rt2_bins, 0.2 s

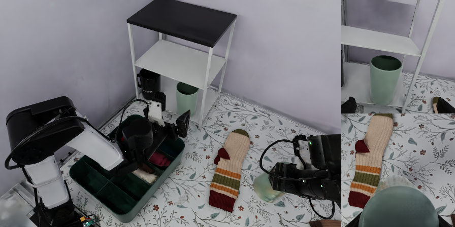R 389 -74 150, 39 37 -84, 45 -87 -18, 72. L 409 291 177, 100 7 1, 6 -98 18, 95. Camera -49 -8 755, 56 38 -73, 56 -83 0

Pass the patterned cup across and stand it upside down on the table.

0 128 124 116 114 127 135 173 144 134 118 134 127 129 0
